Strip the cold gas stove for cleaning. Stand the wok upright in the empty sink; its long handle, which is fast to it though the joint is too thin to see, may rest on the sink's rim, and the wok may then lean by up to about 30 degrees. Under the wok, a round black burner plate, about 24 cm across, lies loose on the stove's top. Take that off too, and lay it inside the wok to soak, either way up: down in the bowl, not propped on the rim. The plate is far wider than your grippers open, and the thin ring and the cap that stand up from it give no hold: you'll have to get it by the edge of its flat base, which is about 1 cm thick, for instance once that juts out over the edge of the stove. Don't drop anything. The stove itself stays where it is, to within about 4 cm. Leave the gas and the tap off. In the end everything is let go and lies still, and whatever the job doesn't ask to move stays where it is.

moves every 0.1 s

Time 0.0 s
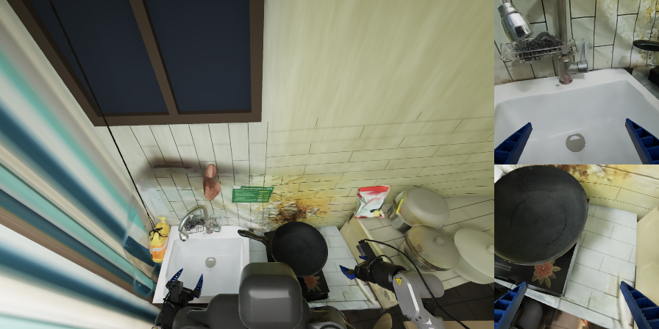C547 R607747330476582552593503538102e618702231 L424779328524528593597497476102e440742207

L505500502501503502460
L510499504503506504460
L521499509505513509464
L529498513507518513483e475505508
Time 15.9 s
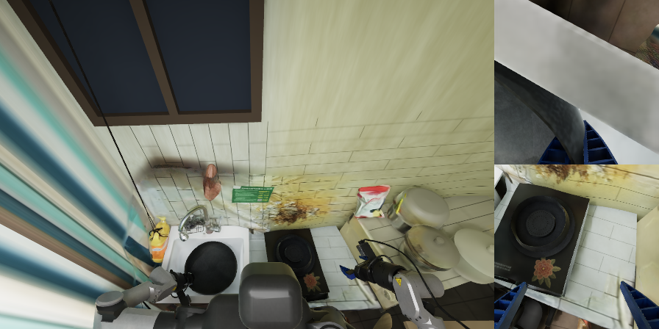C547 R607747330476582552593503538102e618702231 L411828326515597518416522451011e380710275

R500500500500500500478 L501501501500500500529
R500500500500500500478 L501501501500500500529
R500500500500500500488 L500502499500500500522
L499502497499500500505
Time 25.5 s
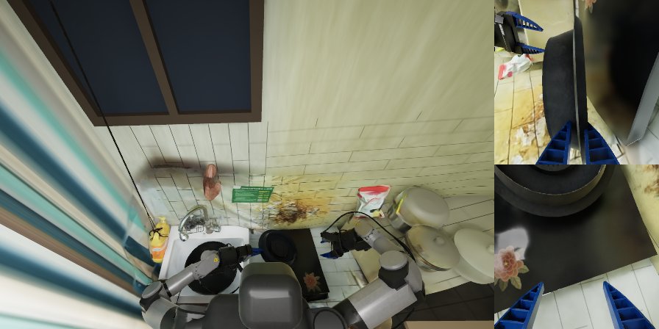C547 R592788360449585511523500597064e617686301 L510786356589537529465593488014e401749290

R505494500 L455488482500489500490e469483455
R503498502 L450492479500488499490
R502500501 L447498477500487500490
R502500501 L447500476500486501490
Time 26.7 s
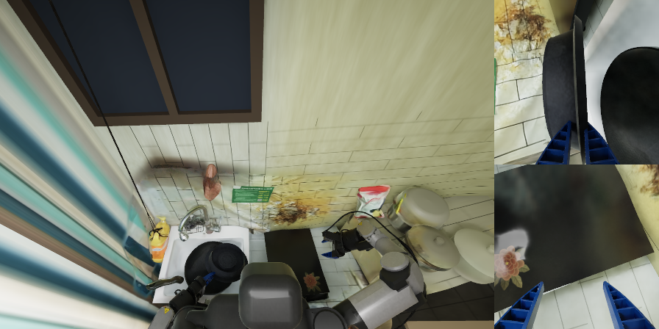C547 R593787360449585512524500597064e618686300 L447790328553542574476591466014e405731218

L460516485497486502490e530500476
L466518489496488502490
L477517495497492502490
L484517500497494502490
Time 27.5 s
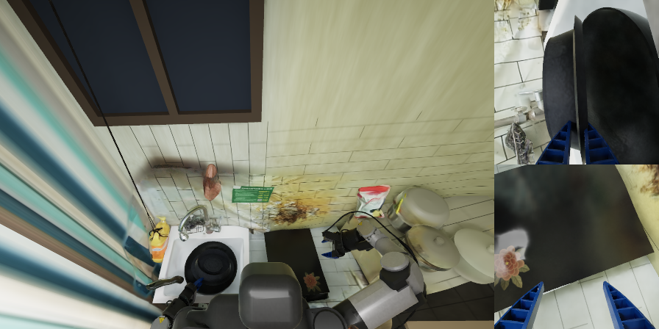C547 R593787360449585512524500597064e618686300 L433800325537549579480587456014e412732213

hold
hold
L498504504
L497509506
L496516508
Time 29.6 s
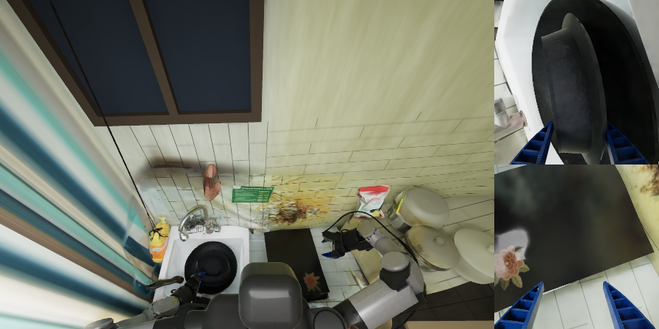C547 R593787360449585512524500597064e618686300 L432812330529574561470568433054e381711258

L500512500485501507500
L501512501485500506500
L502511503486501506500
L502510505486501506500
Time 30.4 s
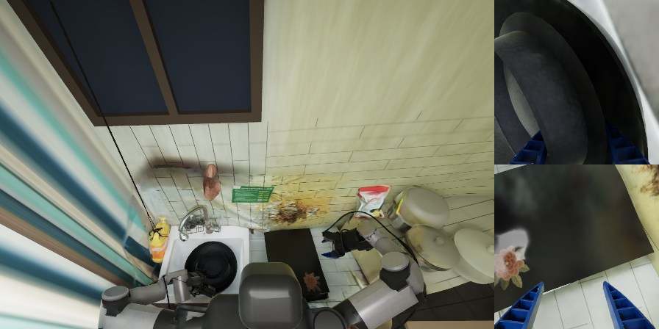C547 R593787360449585512524500597064e618686300 L431822329513595528461531413055e381713279

L503500505
L503499504
L503499504
L502499504
L502499504
L503498504
L503498504
L502497503
L502496502
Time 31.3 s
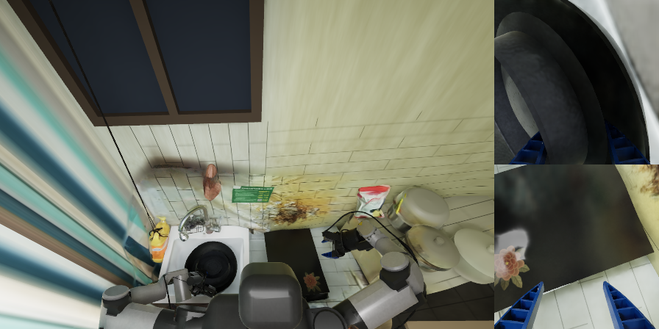C547 R593787360449585512524500597064e618686300 L431822329513595528461531413055e381713280

L500492499
L498490497
L496487496501501500500
L497484496
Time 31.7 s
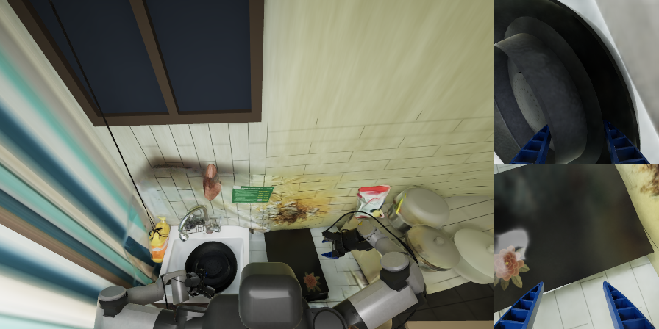C547 R593787360449585512524500597064e618686300 L430818327514595529460532414055e381707278

L496476496503500499500
L496468497505500498500
L493465497505501498500
L493464497505501498500
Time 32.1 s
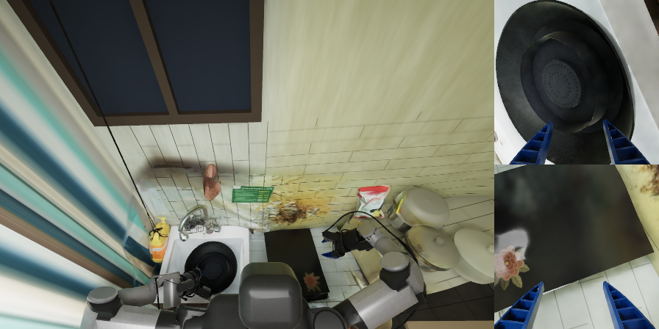C547 R593787360449585512524500597064e618686300 L429804327518592535461539417055e382693274

L493474498504500500500
L496484498503501500500
L499493499
L497499498
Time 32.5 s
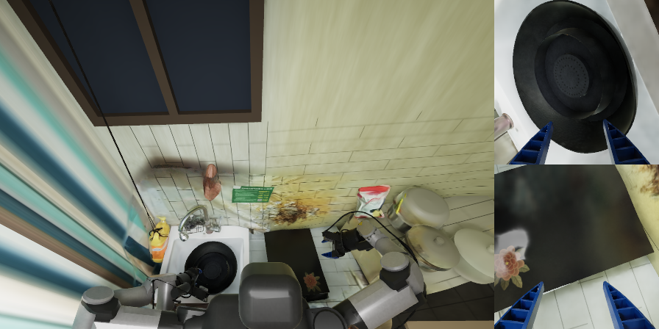C547 R593787360449585512524500597064e618686300 L428798327519590538461543419055e384683272

L498501498
L498501498
hold
hold
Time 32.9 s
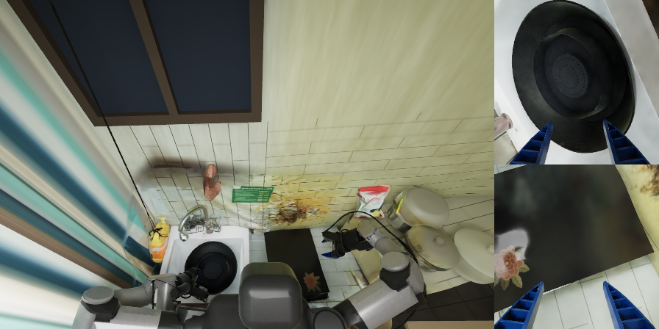C547 R593787360449585512524500597064e618686300 L428798326519590538461543418055e384683272

hold
hold
hold
hold
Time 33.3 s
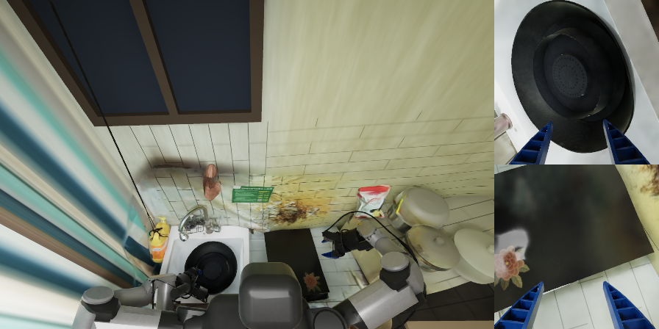C547 R593787360449585512524500597064e618686300 L428798326519590538461543418055e384683272

hold
hold
hold
hold
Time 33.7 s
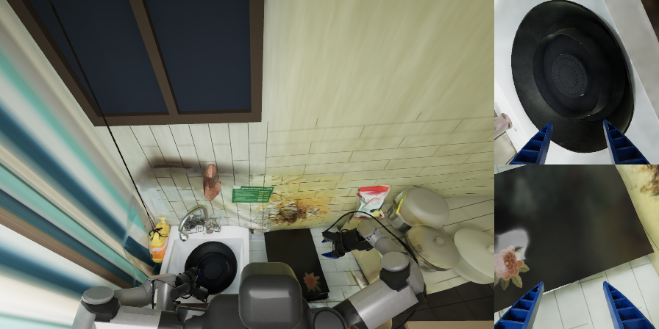C547 R593787360449585512524500597064e618686300 L428798326519591538461543418055e384683272

hold
hold
hold
hold
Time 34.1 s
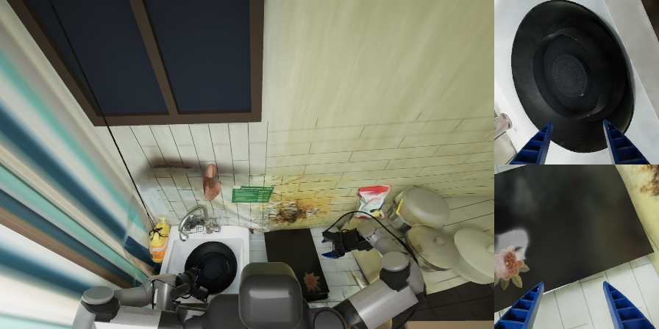C547 R593787360449585512524500597064e618686300 L428798326519591538461543418055e384683272

done
